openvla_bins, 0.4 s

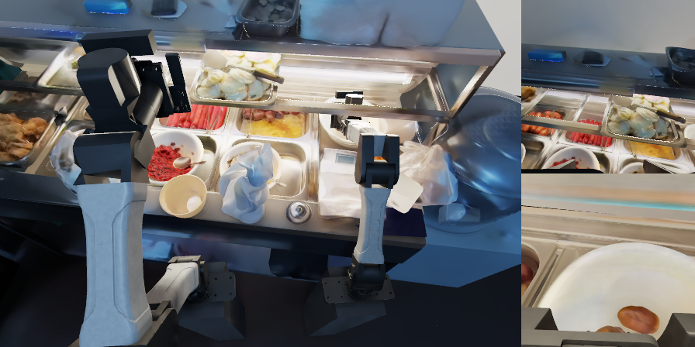R 318 -210 1157, 2 -43 90, 100 0 -3, 39. L -189 -161 555, -3 -70 71, 100 -6 -1, 74. Camera 842, -2 -55 -83

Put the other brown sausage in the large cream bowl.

129 128 129 127 129 128 199 128 128 128 128 128 128 255
